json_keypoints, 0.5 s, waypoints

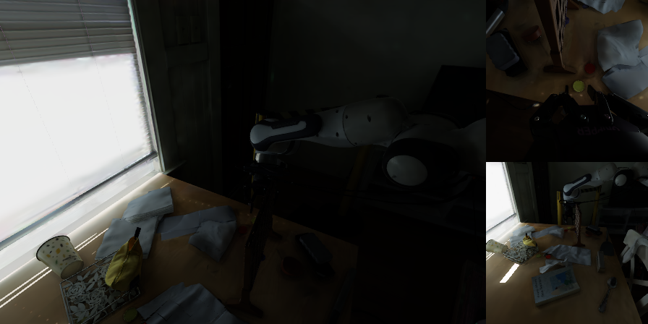R 690 75 39, -29 46 -84, 86 50 -2, 51. Camera 292 589 668, 58 -61 -54, -72 -70 2
{"arm": {"points": [724.6, 19.4, 139.3, 659.5, 57.0, 39.5, 720.4, 92.4, 37.9]}}

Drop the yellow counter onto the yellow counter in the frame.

{"arm": {"points": [724.6, 31.6, 116.5, 659.7, 73.3, 18.1, 720.4, 108.6, 18.1]}}
